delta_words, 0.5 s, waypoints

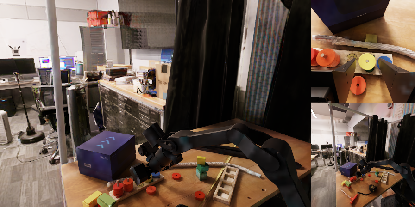R -39 459 655, -41 77 49, 77 0 64, 45. Camera 506, -1 27 96, 100 2 0

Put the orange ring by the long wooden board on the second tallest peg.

R right 7 up 8 near 10 cw 1 open 1
